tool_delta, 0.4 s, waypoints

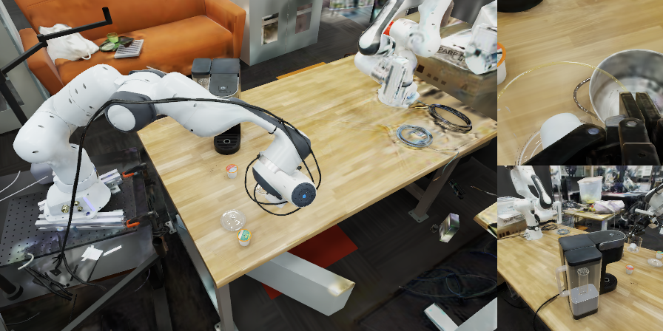R 92 869 822, -13 57 81, 98 -3 18, 6. Camera 1029, -1 72 70, 100 1 0

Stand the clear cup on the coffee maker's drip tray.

R604409635501499503494
